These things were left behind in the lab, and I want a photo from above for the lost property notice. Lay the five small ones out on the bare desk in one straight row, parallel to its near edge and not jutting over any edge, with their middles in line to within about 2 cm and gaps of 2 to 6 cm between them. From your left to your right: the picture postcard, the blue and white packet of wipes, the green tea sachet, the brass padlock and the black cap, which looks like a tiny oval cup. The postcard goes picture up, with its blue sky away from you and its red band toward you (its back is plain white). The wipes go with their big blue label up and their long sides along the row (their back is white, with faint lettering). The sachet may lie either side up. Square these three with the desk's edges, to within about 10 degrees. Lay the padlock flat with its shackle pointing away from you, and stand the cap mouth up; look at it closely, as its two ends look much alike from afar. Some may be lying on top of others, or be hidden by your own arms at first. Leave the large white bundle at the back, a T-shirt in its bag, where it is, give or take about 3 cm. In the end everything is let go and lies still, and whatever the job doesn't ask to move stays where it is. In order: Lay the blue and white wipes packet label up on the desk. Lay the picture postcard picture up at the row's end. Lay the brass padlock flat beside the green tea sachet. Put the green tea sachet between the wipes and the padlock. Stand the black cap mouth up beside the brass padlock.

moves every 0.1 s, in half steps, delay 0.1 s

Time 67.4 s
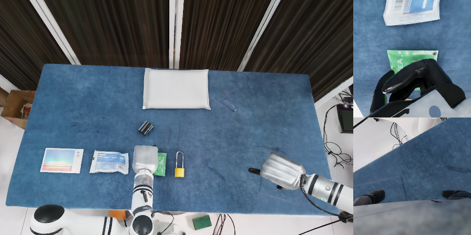C567 R577685277487597477415501552087e604582243 L482712295519598497505502600071e430642247

L502498501500500500520
L503500499500500500505
hold
hold
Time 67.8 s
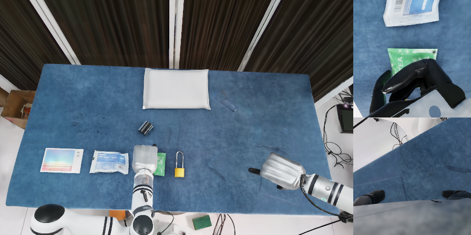C567 R577685277487597477415501552087e604582243 L482712296518598497504502600084e430642247

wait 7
L497478507501494496500
L494456515503490493500
L484462541507472481495
L476480564511454472495e509498505
L469492570511446470492e519502505
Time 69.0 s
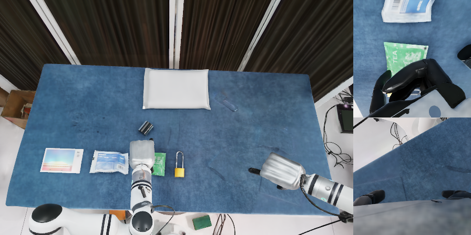C567 R577685277487596477415501552087e604582243 L481706300525597502495499600084e430642247

L474494569511450470493
L474496567510450468491
L474494567510450468494
L478494569512450468492e541488522
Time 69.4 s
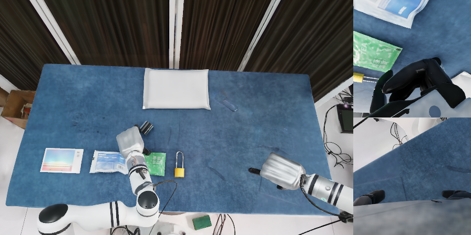C567 R577685277487596477415501552087e604582243 L474704316544586526453497588074e435643247

L478494569512450468494e546480530
L486494542506472485500
L496498511500492496500
L505504498
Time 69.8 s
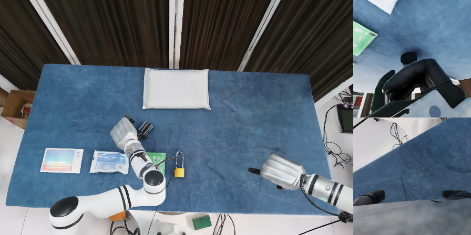C567 R577685277487596477415501552087e604582243 L470703326548576544431501572066e442641250

hold
hold
hold
L500514500500498500500
L501524503500496500500
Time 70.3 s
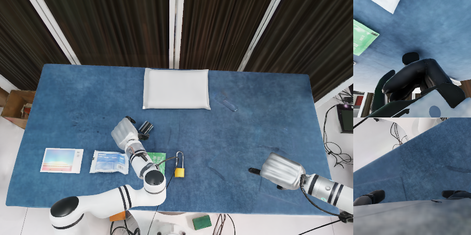C567 R577685277487596477415501552087e604582243 L471704326548576544431502572066e442641250

L508526501500496500500
L510520502e524486516
L508518501500498500500e521480519
L500510504
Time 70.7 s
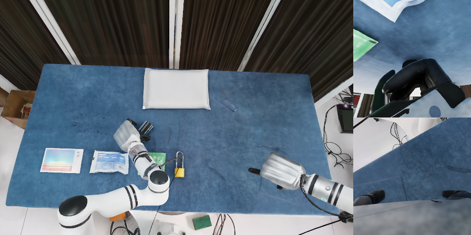C567 R577685277487596477415501552087e604582243 L472709326547575545429503570066e446641251

L500508504
L504512501
L506516500e518490509
L504510500e514484514
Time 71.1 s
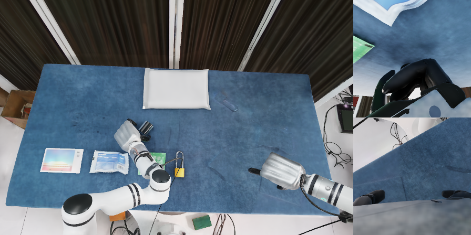C567 R577685277487596477415501552087e604582243 L472711327547576546428503569066e448640252

L501500503499500502460
L499496504502498501460
L499498502500500500463
L500500500500500500469
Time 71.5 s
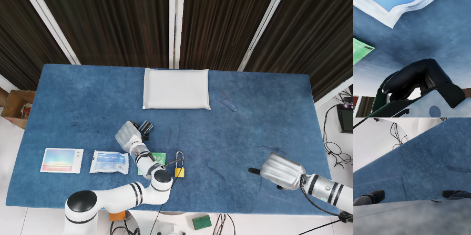C567 R577685277487596477415501552087e604582243 L472712327546576546428502569036e450638254

L499500502500500500469
L497500501500500500469
hold
hold
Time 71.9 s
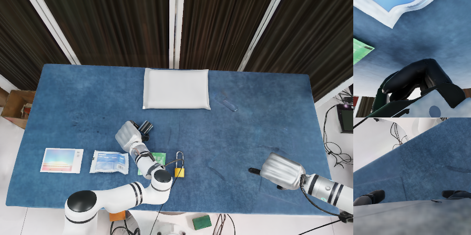C567 R577685277487596477415501552087e604582243 L472712327547576546428503569036e450638254

hold
hold
L500474500501502503490
L503450499
L514444492504520512490
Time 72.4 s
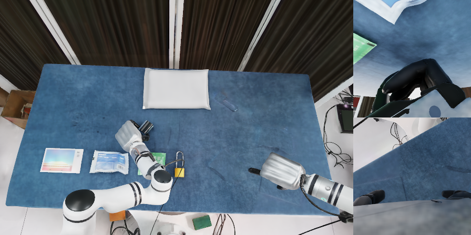C567 R577685277487596477415501552087e604582243 L473709326546576545429502570036e448637255

L525452484505536521490
L534464479505546527490e480464524
L536468479506550530490e488460525
L540472479508552535490
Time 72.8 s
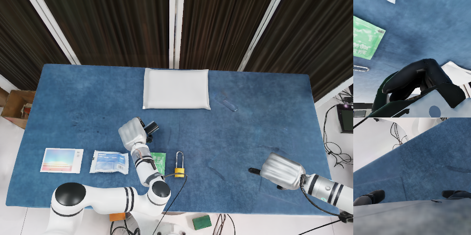C567 R577685277487596477415501552087e604582243 L479700323545582535450490586036e444632258

L540474479510550536490
L543480476512548537490
L543480478512548537490
L546484475513546539490
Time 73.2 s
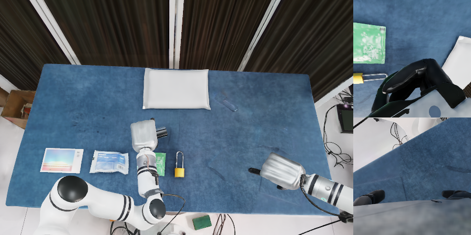C567 R577685277487596477415501552087e604582243 L486696318532591526488476596036e445626261

L545484477515546540490
L549490474515546538490
L546492475515544538490
L546494475517544539490
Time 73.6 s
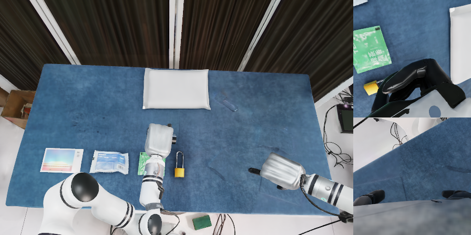C567 R577685277487596477415501552088e604582243 L495693314514595529527469591036e451623263

L549496474519544539490
L547498471520544538490
L547500471521546536490
L547502473523546536490
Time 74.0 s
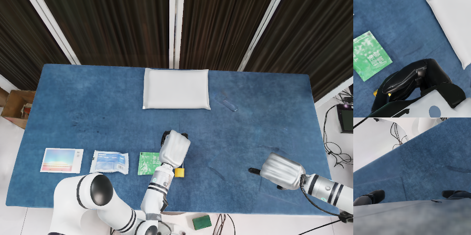C567 R577685277487596477415501552088e604582243 L504692309498592540562470573036e458620263

L547504471523546536490
L547506473521548534490
L545508472522548532490
L544510474523550530490
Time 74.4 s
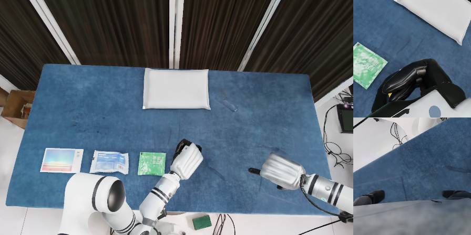C567 R577685277487596477415501552088e604582243 L513693304491582556588480543036e465619262

L545514472521550529490e511494498
L542516475522552527490e506492500
L541516477520552525490
L540518479520554527490
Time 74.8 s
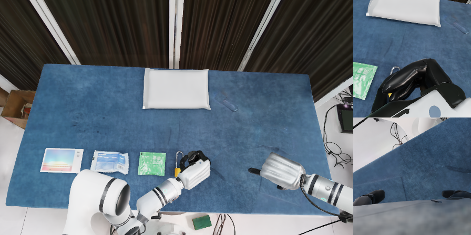C567 R577685277487596477415501552088e604582243 L521696298499571570600495507036e468617262

L543520476518556526490
L525510486511532515490e501492503
L508502497505510504490e492498503
L502500501
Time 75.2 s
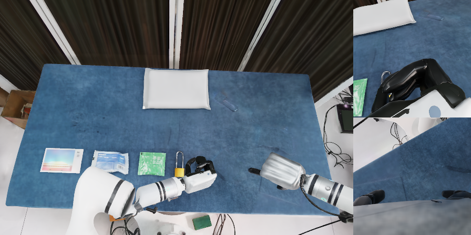C567 R577685277487596477415501552088e604582243 L527699295510564576597509479036e471615261

hold
hold
hold
L501500498504500517490
L501500498511498534490
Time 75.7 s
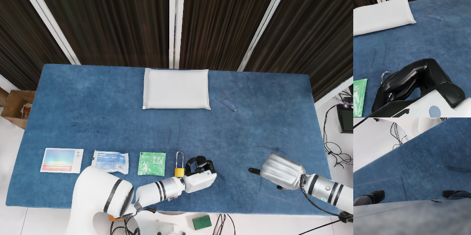C567 R577685277487596477415501552088e604582243 L527699295509564576597512479036e471614261

L504496501513498539490
L502496501513498539490
L502496501508500524490
L503498499502500507490e503486499
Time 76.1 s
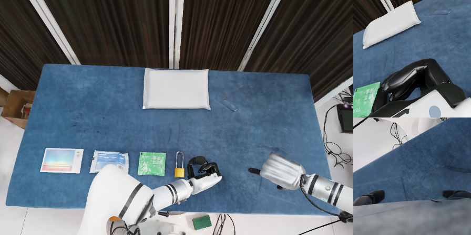C567 R577685277487596477415501552088e604582243 L527699295493557582591537482036e481604259

Le492498505
hold
hold
hold
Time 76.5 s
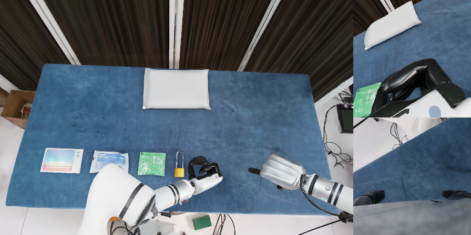C567 R577685277487596477415501552088e604582243 L528699295491557582590539482036e481603259

R490508515499522508500 L500500506483484487490
R479514533495544513500 L499504513468468473490
R472520534492552516494 L500502522463460467490
R468520533492550516494 L499504519463460469490
R469522531491550518494 L499504519463462469490
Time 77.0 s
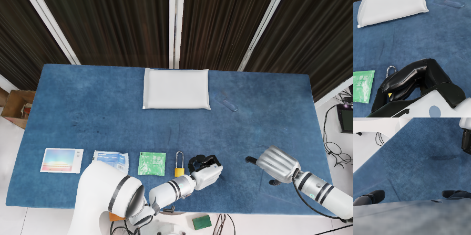C567 R574688284473594481434496575088e605584243 L528700297487576564598519497036e475604262

R467520530491550518500 L498504521463462469490
R467520530491550518494 L498504521463460469490
R464520531493548519500 L498504521463460469490
R464520533493548519495 L497504520463460469490
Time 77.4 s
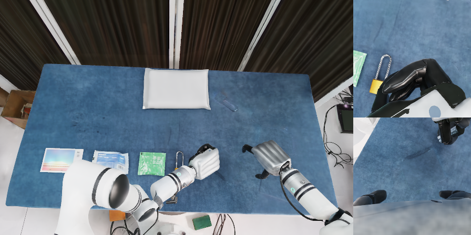C567 R569691292457590490465494594080e604589244 L528701300493593537597499522036e468606265

R464520533493550519500 L497504520463460469490
R461518534493550519494 L497504520463462469490
R459518534493548519500 L497506520463462469490
R460516536495548519495 L497506520463460469490
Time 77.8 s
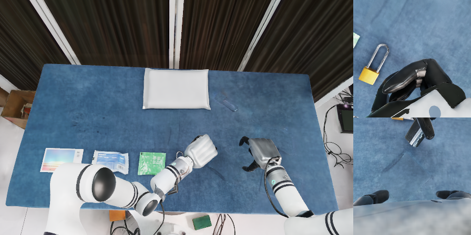C567 R564696299445584504502497600072e599598249 L527702303509599509585487550036e460609266

R462516539495548518500 L497506518462460471490
R474510524496528509500 L497506518460462470490
R484502509499506504500 L497506518461462468490
L495506519463460469490
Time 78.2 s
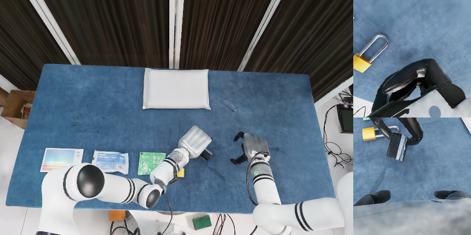C567 R559698304440579516527501596067e592604253 L527703307532594487565488575036e454612267

L497508518463460469490
L499518513464464471490
L498528510469470475490
L499536504482484487490
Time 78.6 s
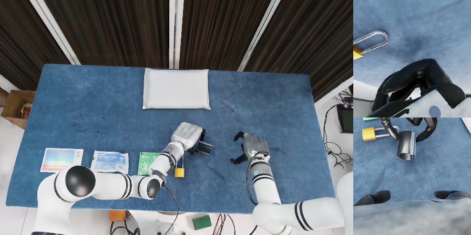C567 R559698305440579516527501596067e592604253 L526706311556579477540498591036e450616266

L498538499493494497490
L502524494
L502510494
L501502498500500500533
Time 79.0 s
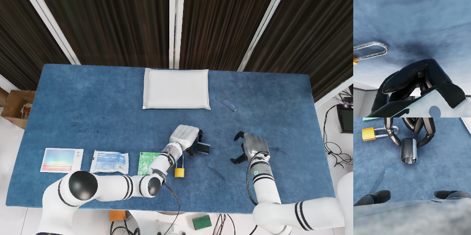C567 R559698305440579516527501596067e592604253 L526711311560576475536502593036e450621264

L500502500500500500533
L500502500500500500527
L500502500500500500506
hold
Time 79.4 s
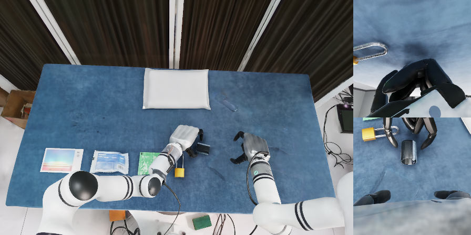C567 R559698305440579516527501596067e592604253 L526711311560576475536502593056e450621264

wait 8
L491476495
L482452491
L459452491504500501507
L442466484505500504507
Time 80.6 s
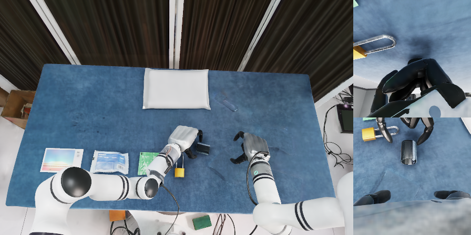C567 R559698305440579516527501596067e592604253 L524706309560576475536503593057e446617265

L430476476502500505505
L456484487
L455484489503498503507
L444480479503500503507
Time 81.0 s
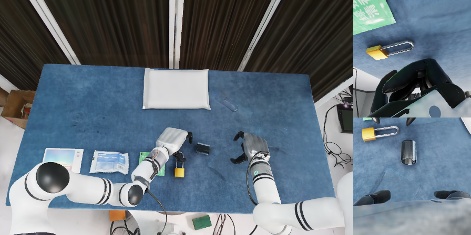C567 R559698305440579516527501596067e592604253 L514702305559577476536502593061e437611266

L430478476503500503505
L453486489
R487504501 L456486486501500503507
R473508505 L445480477501500503507
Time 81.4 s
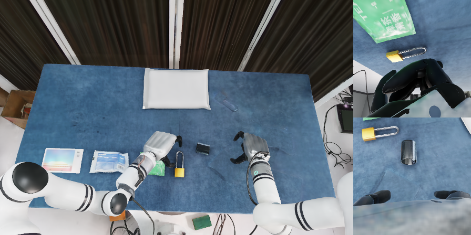C567 R559698305441579516527501596067e592604254 L504698300557578476536501593064e429608265

R462508505 L430478476502498505505
R475504503 L453486489
R475506503 L456486487501500503506
R470508506 L445480477501502503506
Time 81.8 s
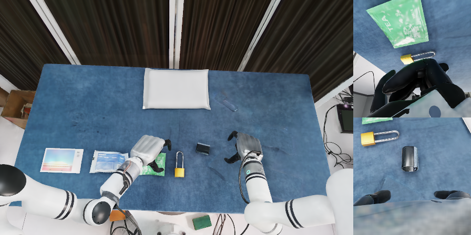C567 R554700306441579516527501596067e588607255 L494695296556580477536501593067e421604263

R460508504 L429480473502500505505
R475506503 L454486485
R477506504 L454486485503498503507
R471508504 L445480477503500503507
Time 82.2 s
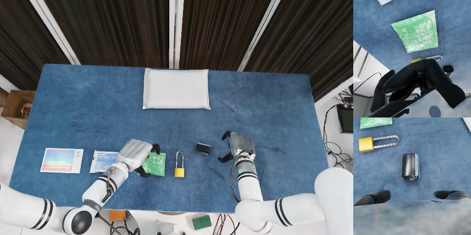C567 R548701307441579516527501596067e584609256 L484692291554581478537501593070e413599259

R460508504 L429480473502500505505
R476506502 L454486485
R477506504 L454486485501500503507
R473508505 L445480477501500503507
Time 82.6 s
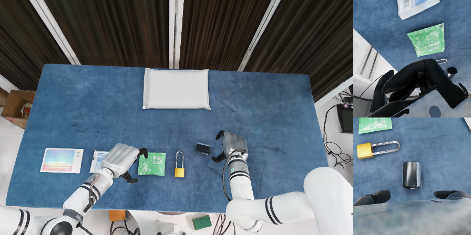C567 R543702307441579516527501596067e580611257 L474688287553582478537501593074e406594254

R462508505 L429480473502498505505
R476506502 L455488483
R489502500 L455488483501500503506
L445480475501500503506
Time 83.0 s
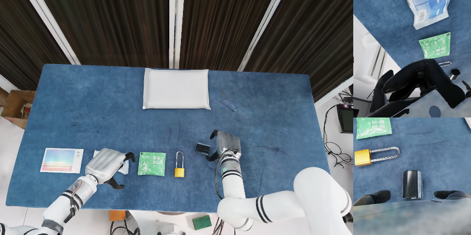C567 R538704308440579516527501596067e576613258 L464685282552583479537500593077e400589247

L428480470502500505505
L455486483
L453488484502500505506
L445482477500500504506
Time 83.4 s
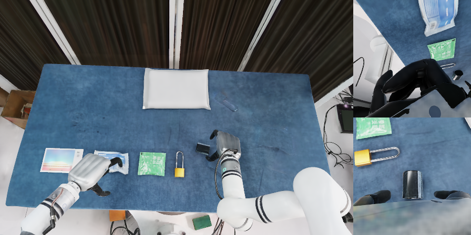C567 R538704308440579516527501596067e576613258 L455682278551584480537500593079e396583241

L433482474502500507505
L453486484
L462488488503500503506
L464488488501500503506
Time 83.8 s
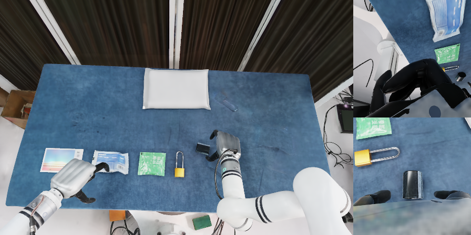C567 R538704308440579516527501596067e576614258 L444679273549585480537500593084e394577234

L464490488
L471492491
L477494493
L479494494503500503500
